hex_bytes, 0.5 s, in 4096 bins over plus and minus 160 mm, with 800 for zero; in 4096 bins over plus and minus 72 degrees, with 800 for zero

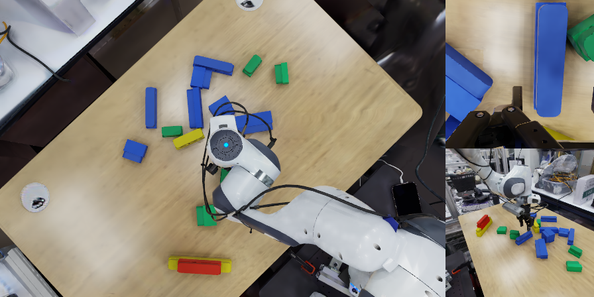R 11 1242 72, 1 100 -1, -64 0 -77, 60. Camera 1339, 0 100 7, 100 0 0

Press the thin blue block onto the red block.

818807A7B8028047FC51E
